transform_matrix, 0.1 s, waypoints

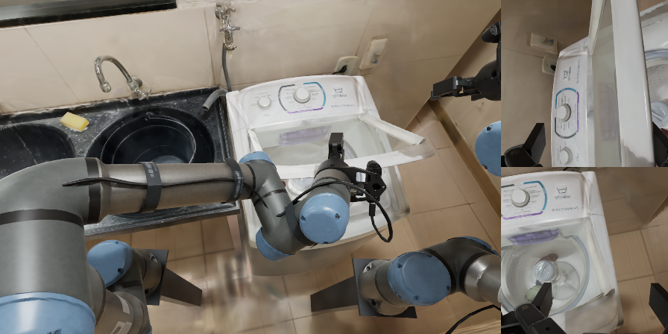R 367 -426 435, 49 2 -87, 3 -100 -1, 88. L 272 -190 312, 76 -32 -56, -62 -14 -77, 88. Camera -109 15 925, 48 3 -87, 5 -100 -1
right matrix: 0.872 0.034 0.489 0.367 0.025 -0.999 0.024 -0.426 0.489 -0.008 -0.872 0.435; gripper: 0.088
left matrix: -0.169 -0.623 0.763 0.272 -0.938 -0.135 -0.319 -0.190 0.302 -0.770 -0.562 0.312; gripper: 0.088

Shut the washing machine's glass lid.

left matrix: -0.175 -0.610 0.773 0.266 -0.940 -0.130 -0.316 -0.191 0.294 -0.781 -0.550 0.303
